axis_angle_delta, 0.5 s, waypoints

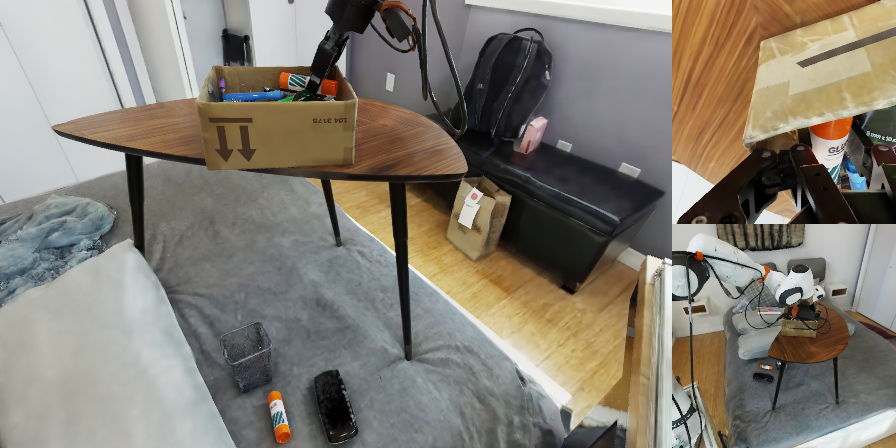R 723 25 85, 40 16 -90, -41 91 -2, 27. Camera 296 548 275, 46 -65 -60, -80 -60 2

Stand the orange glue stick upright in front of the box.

position: -0.7 0.0 -0.2; gripper: 0.0
